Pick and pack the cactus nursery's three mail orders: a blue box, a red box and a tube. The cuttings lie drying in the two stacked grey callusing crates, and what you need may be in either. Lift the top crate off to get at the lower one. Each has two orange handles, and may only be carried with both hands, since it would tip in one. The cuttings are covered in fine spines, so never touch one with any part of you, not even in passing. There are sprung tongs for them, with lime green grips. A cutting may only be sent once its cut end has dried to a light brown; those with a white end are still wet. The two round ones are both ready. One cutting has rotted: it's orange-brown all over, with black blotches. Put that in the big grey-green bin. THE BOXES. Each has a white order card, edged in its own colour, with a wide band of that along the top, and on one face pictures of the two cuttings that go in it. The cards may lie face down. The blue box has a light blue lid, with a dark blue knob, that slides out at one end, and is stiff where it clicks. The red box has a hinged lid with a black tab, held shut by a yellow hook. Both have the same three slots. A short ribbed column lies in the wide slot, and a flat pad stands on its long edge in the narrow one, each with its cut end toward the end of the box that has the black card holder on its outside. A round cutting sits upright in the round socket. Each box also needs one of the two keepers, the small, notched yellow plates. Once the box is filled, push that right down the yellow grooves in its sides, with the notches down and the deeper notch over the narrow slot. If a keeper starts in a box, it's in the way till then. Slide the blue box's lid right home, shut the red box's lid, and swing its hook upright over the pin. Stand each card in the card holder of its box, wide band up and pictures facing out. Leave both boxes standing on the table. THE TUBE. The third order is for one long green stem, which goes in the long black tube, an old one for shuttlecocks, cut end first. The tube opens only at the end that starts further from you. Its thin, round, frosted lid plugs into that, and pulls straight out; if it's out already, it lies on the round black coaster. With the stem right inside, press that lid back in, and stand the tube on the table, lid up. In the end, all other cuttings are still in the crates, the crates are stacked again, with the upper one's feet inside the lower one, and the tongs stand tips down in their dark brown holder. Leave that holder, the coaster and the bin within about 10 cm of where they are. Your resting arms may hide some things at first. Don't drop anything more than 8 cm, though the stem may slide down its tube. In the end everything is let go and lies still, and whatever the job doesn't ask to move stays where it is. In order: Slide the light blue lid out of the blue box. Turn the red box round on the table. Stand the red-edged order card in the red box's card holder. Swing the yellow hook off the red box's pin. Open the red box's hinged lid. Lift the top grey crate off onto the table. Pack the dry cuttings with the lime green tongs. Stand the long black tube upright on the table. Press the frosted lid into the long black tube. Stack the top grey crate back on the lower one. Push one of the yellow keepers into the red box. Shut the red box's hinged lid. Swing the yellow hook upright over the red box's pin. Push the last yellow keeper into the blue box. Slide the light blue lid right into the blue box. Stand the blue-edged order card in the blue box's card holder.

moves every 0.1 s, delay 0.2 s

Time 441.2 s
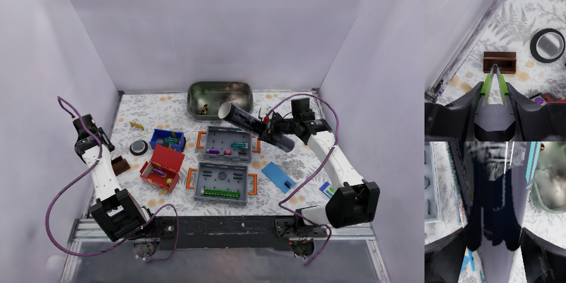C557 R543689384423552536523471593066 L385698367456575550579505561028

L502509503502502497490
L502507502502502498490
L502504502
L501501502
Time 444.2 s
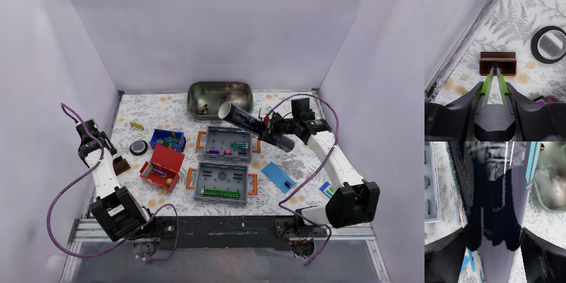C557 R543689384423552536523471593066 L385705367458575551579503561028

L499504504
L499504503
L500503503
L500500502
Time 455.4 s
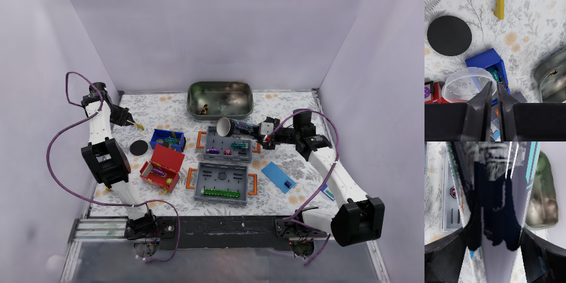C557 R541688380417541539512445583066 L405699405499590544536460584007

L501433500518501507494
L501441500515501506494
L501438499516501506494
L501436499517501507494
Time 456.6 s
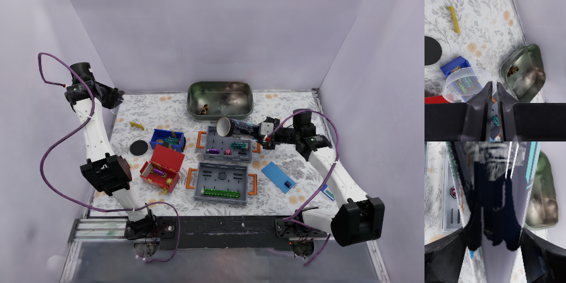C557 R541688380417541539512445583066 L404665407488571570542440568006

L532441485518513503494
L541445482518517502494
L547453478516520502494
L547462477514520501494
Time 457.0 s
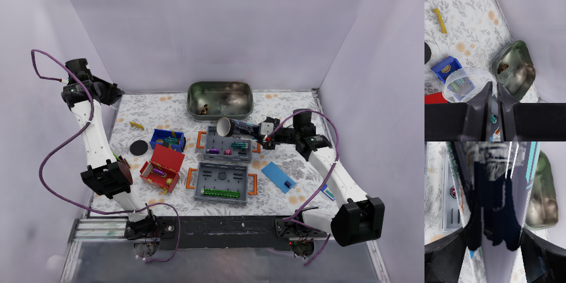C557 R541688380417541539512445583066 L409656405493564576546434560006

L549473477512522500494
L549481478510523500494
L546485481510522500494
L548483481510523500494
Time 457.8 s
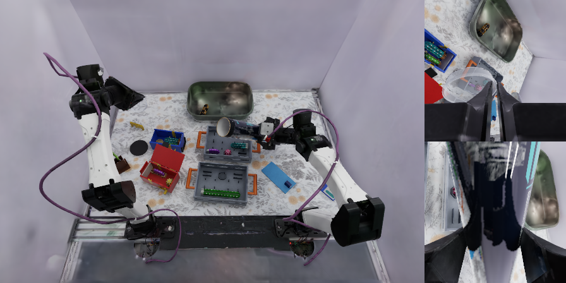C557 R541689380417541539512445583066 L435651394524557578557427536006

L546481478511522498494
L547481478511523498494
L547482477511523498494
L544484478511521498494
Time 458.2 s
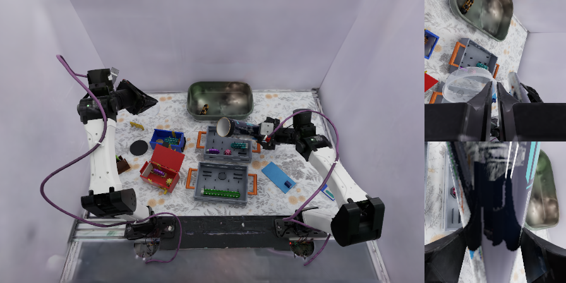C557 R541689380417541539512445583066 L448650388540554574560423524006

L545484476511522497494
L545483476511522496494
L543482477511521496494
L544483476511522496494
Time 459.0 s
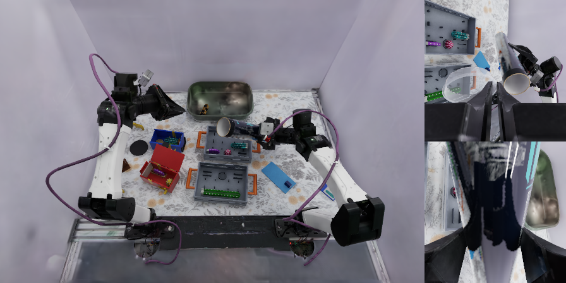C557 R541689380417541539512445583066 L474650378568549555558419500006

L541482476510520493494
L542482475509521493494
L540484477508520492494
L539485479507519493494
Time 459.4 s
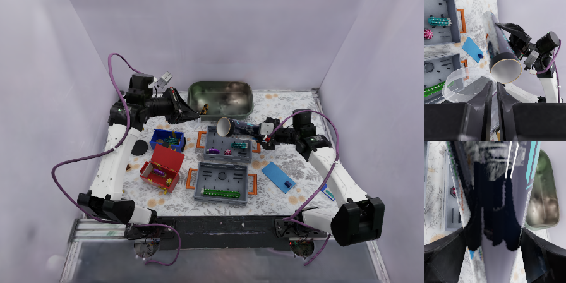C557 R541689380417541539512445583066 L486649371578544544554417487006

L529488486506515494494
L525490489505513494494
L521489491505511494494
L521488489505511494494
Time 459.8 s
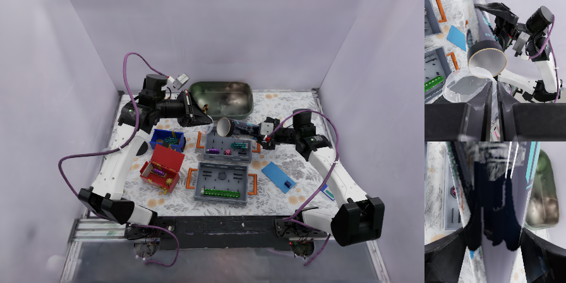C557 R541689380417541539512445583066 L496649366585541532549416478006

L521489489504511494494
L517490491504509495494
L514490493504508495494
L513490493504508495494
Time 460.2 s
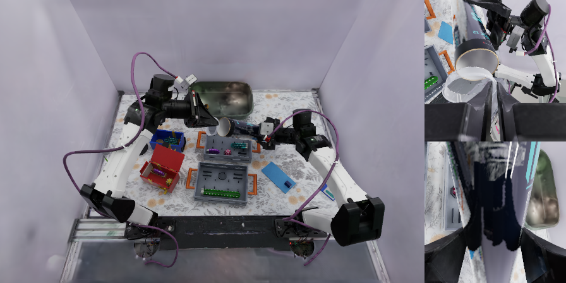C557 R541689380417541539512445583066 L501648364588539527545415474006

L513489493504508495494
L513490493504508495494
L511489493504507495494
L508488494504506495494
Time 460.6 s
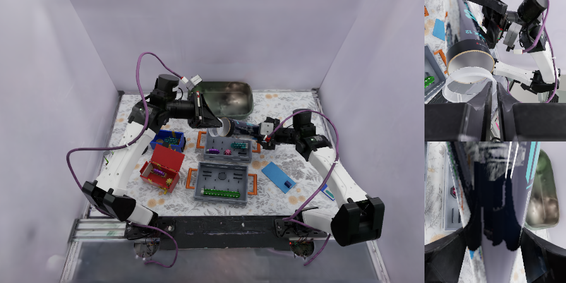C557 R541689380417541539512445583066 L504649363590538523544414472006

L505487495504504495494
L504488496504504496494
L504489496504504496494
L504489496504504496494
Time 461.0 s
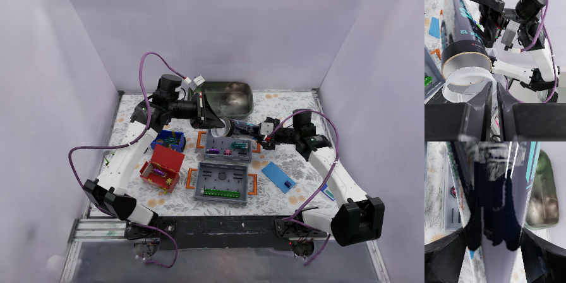C557 R541689380417541539512445583066 L505649363590537521542414472006

L503490496504503497494
L502492497503502497494
L501494498503501498494
L500495499
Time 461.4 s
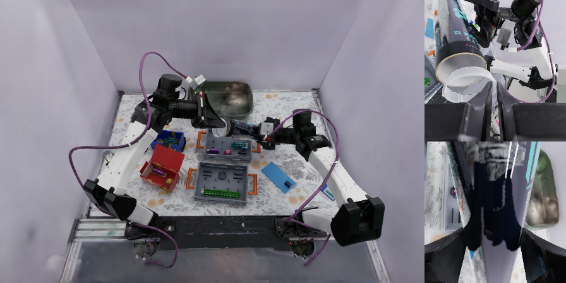C557 R541689380417541539512445583066 L506647362592535520540414469006

L499497499
L499498499
L499499499
L499499499
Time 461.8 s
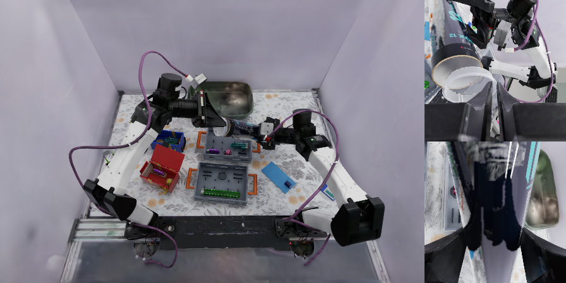C557 R541689380417541539512445583066 L506646362592533520538414467006

L499499499
L499499499
L498499499
L499499499
L499499499
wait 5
L497503502500499498494
L495504503501499496494
L494505504502499494494
L496502503502500495494
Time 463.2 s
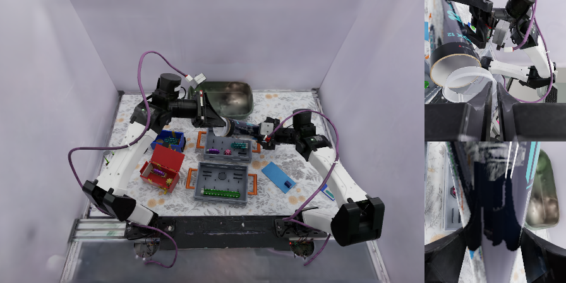C557 R541689380417541539512445583066 L506646362592533520538414467006

L497499506502500496494
L499498506502500497494
L499500504
L499501504
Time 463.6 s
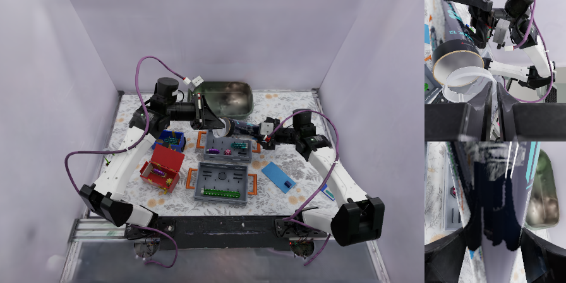C557 R541689380417541539512445583066 L505646361593529521535413465006

L498502503
L498502503
L499502502
hold
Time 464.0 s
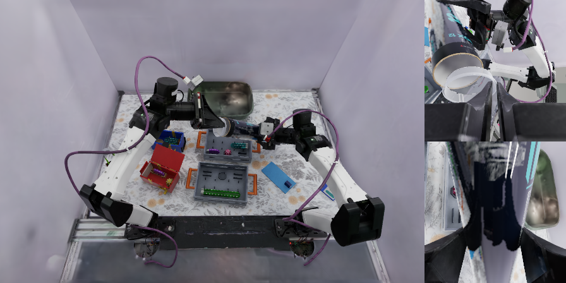C557 R541689380417541539512445583066 L505647362594528521534413465006

hold
hold
hold
hold
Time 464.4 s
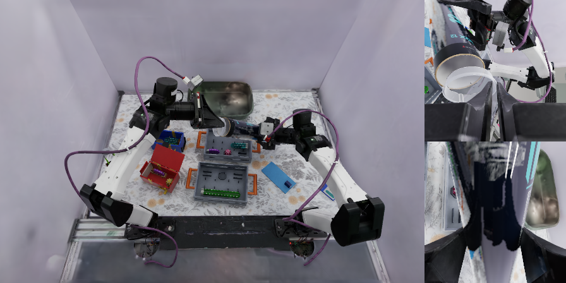C557 R541689380417541539512445583066 L505647362594527521533413465006

L500501501499501500494
L500502502498502500494
L500503503498503499494
L501504505498504499494
L502504505498503500494
L503505506498503500494
L502505505
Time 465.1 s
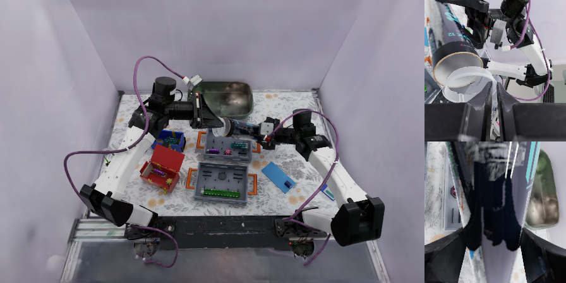C557 R541689380417541539512445583066 L504646362595526518531412465006

L502503504
L503504505
L505506506
L507507507
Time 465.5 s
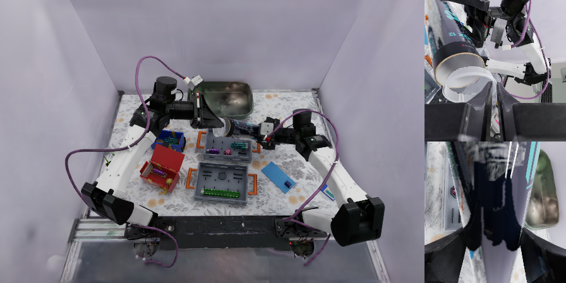C557 R541689380417541539512445583066 L505647362595526517530411465006

L509508507
L508508505
L507508505
L503509505
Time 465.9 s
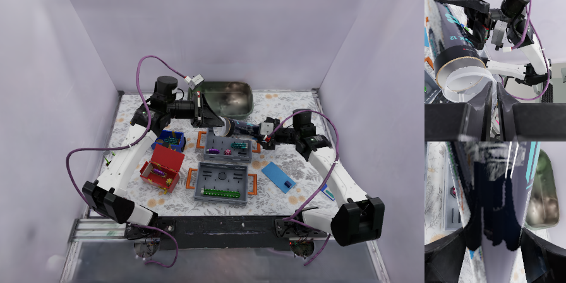C557 R541689380417541539512445583066 L505647364595525517530412464006

L502510505
L500511505
L500512504
L501509503
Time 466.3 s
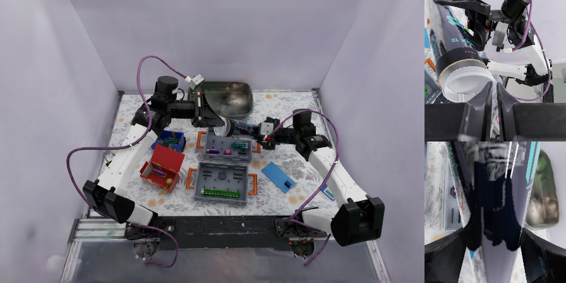C557 R541689380417541539512445583066 L505648364595526517530411465006

L501507503
L502505503500499503494
L503506503500498505494
L504507504499497507494
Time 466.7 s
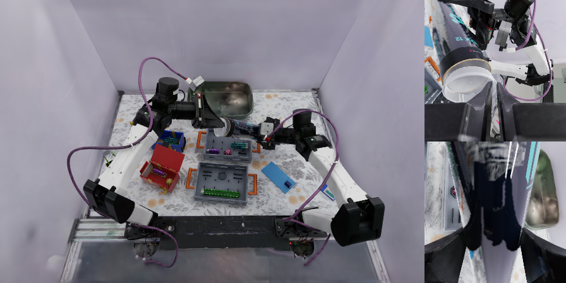C557 R541689380417541539512445583066 L505649364595526516530411465006

L505506504500496509494
L505505504500495510494
L506505503500495511494
L505505502500495511494
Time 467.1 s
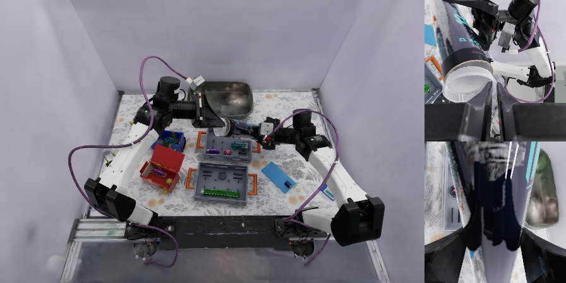C557 R541689380418541539512445583066 L506650365593530518535412467006

L505505502500495511494
L504506502500496511494
L504506502500496511494
L503505502501497509494
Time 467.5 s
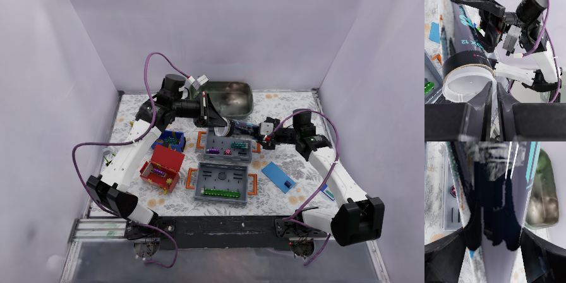C557 R541689380418541539512445583066 L508651365590538521543415469006

L501505501501497507494
L500504500501498505494
L500502500501499504494
L500502500501499504494
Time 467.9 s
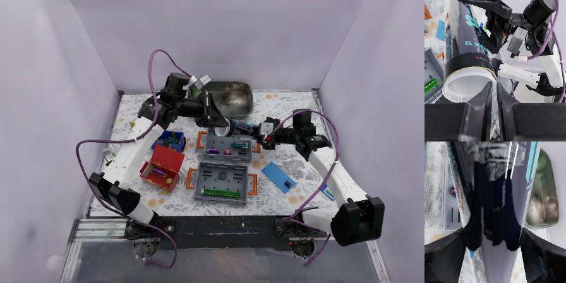C557 R541689380418541539512445583066 L508651366588542522547417470006

L500502500501499504494
L500502501501499503494
L500502501
hold
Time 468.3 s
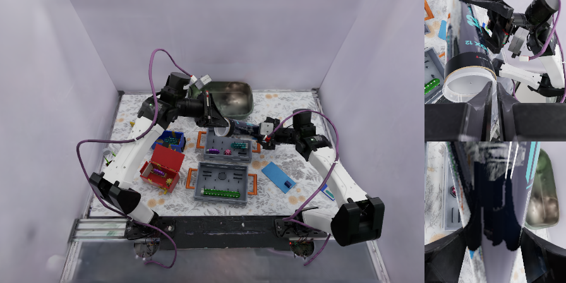C557 R541689380418541539512445583066 L508651366587544523550419470006

L500502501
L500502501
hold
hold
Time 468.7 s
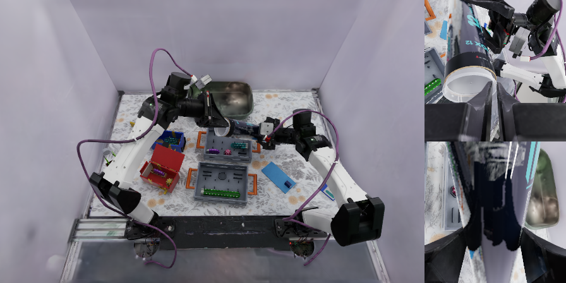C557 R541689380418541539512445583066 L508651366586545524550419470006

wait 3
L502503502
L504505502
L505505503
L507507503
L509509504
L508509505
L510509505
L511511506
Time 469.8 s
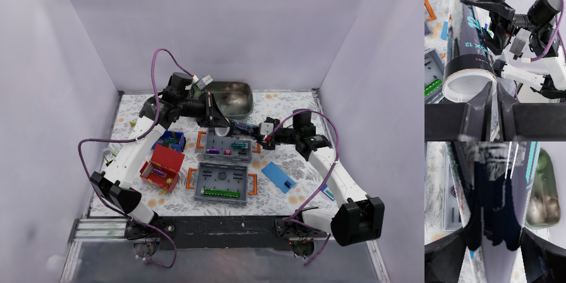C557 R541689380418541539512446583066 L509652366586545524551420469006

L512512506
L513513506
L512512506
R498497499 L512511505
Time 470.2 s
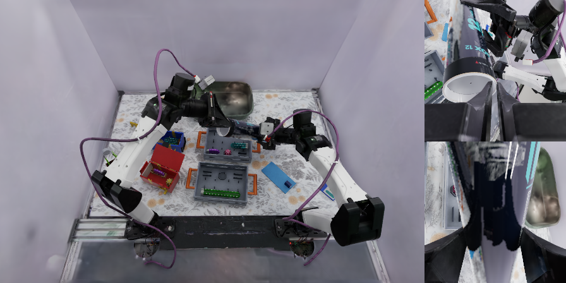C557 R541690380418542539512446583066 L511653367586545525551420469006

R498497499 L514512505
R497497499 L516514506
R496497498 L517514505
R496497498 L518515506497501499494
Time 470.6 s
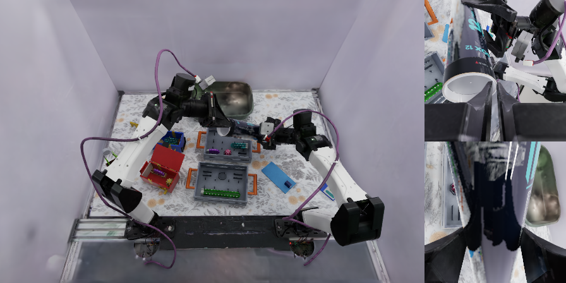C557 R542690381419542540513445583066 L511653367586545525551420468006

R495496497501498502490 L520517506497501499494
R494496497501497503490 L520517507497501499494
R493495496501497503490 L520518507497501499494
R492494496501496503490 L521520507497501499494
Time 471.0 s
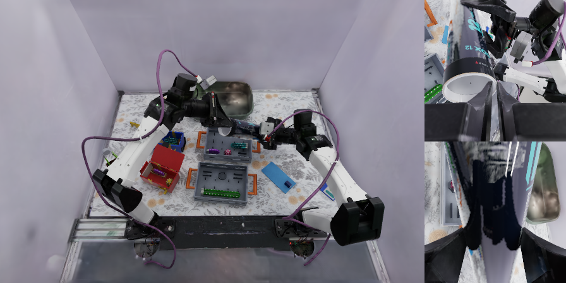C557 R543690381420543542514446583066 L512654368586544525551420468006

R491493496501496503490 L521520507497501499494
R490492495501495504490 L519519506497500499494
R488491495502495504490 L518518505497500500494
R488489494502494504490 L517517505496501500494
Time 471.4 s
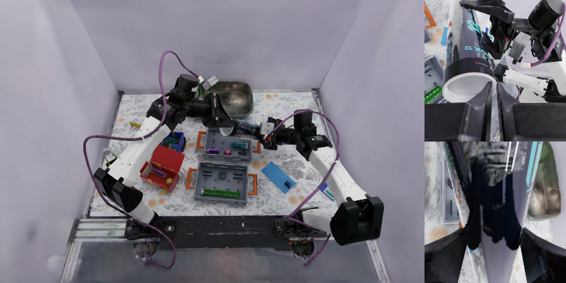C557 R544692381421545542514447583066 L514655368586544525550420468006

R487488494503494505490 L515517505496501500494
R487488494503494505490 L514517505496501500494
R486487494503494505490 L514516504496501500494
R486487494503494505490 L514516504496501500494
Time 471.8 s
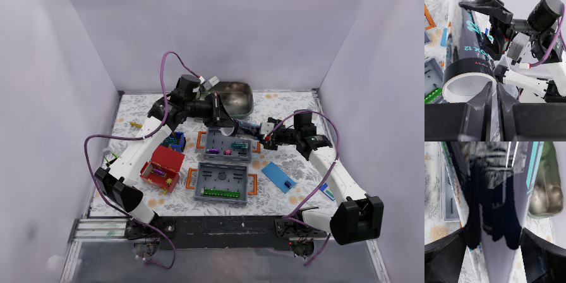C557 R545692381422546543515447584066 L514655368586544525550420468006

R486487494503494505490 L514516504496501500494
R486487494503494505490 L510513503496501500494
R486487494503493505490 L506509501496501500494
R486487494503493505490 L502506499496501500494
R486487494503494505490 L498503498496501500494
R486487494503494505490 L494500497497500500494
R487487495503494505490 L491497495497500500494
R489487496504494505490 L489494493
R491487497504495504490 L487491491
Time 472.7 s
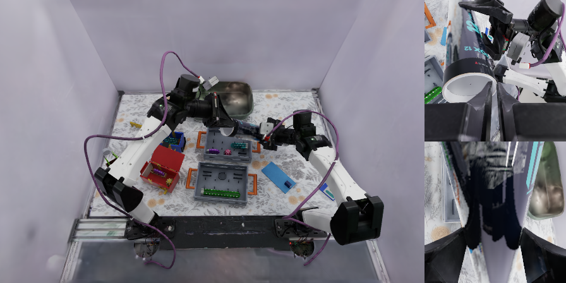C557 R544692381421546542514448584066 L514655368586544525551420468006

R493488498504495504490 L489493493498501500516
R496491498504497502490 L492496494498501500516
R499494499503499501490 L495498495498501500514
R505499502 L496499498
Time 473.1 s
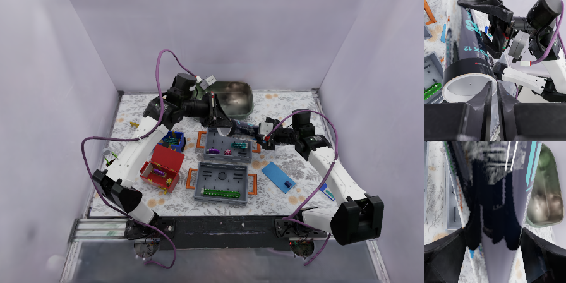C557 R540689380416540537512447584066 L512653366587544523550419469020

R505501502 L496502500
R505503502 L496503501
R505504502 L496503501
R505504502 L489496497
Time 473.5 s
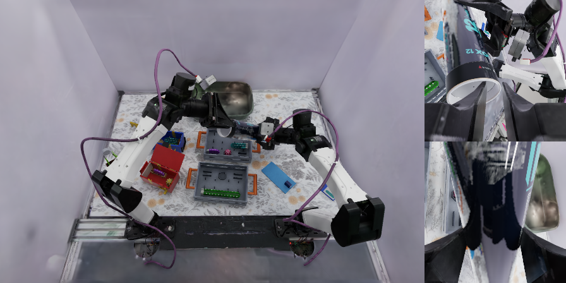C557 R540688379416539538512445583066 L511652365587544522549419469021

R505504502 L482488494
R504505502499502498490 L475481490
R504506502498502498490 L471473487
R505509503497503498490 L479476486502502498500
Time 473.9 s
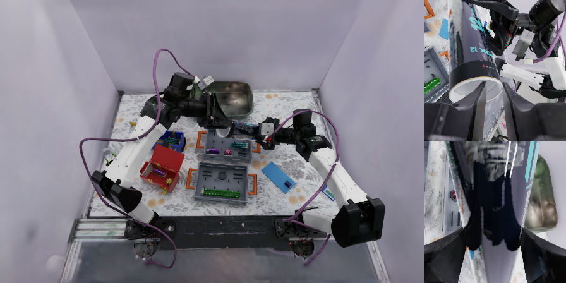C557 R540687379416538538511443582066 L508652366585547524552419472021

R506511503496503497490 L488480485502503497500
R506512503496504497490 L498483484502505496500
R505512503496503497490 L501482485503505495500
R505512503496503497490 L502480487504505494500
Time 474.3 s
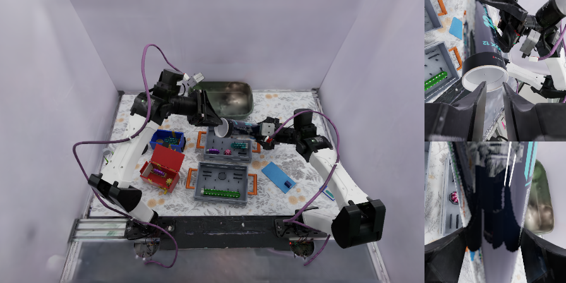C557 R539686379415537537511443581066 L502651366583550525556421474021

R504511502496503497490 L503479488504505493500
R504509501497503498490 L503479489504504494500
R503505500 L502482491504503495500
R501502500 L502487495503502496500
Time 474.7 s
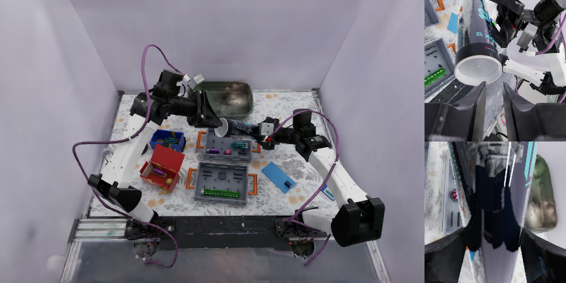C557 R540688380417540538512445583066 L502649364584548523553420473021

L502495499
L502501503
L502504504
L502505504
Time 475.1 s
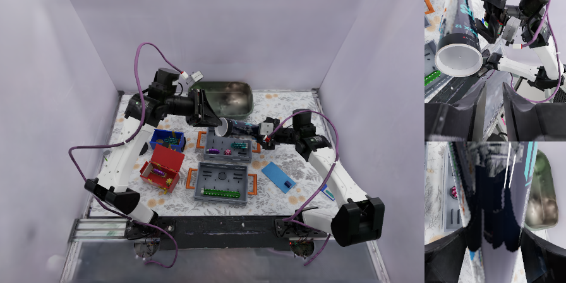C557 R540689380417540539512445582066 L502644362587544523549419468021

L501505504
L501506504
L501506504
L501506503
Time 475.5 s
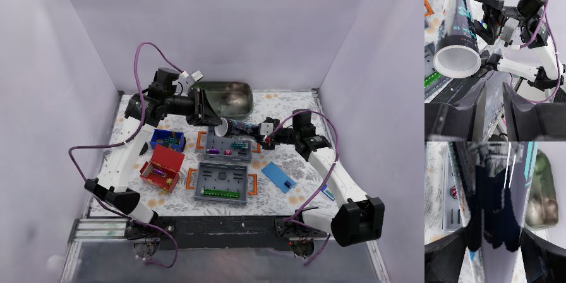C557 R541689380417540539512445583066 L502644362587543523549419468021

R499498499 L501506503
R499498500 L501505503
R499498500 L500504502
R500498500 L500503501
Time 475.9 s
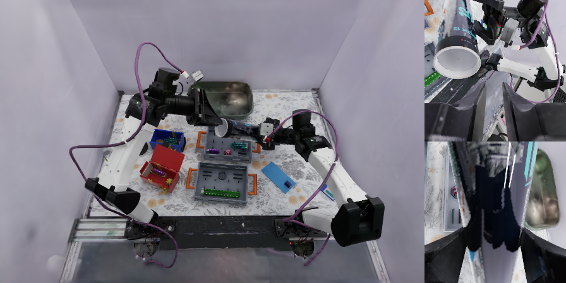C557 R541689380417541539512445583066 L502645362587544523549419469021

R500498500 L499502500
R499498500 L500502500
R499498500 L499502500
L499502500
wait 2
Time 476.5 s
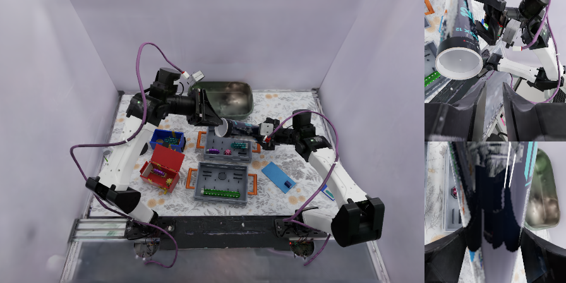C557 R541689380417540539512445583066 L502645363587544523550419469021

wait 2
R501489501 L494514498500497505500
R503479502500501500490 L488528496500494509500
R505471502500502500490 L482538494500492513500
R513473506500507501490 L478537492502492514500
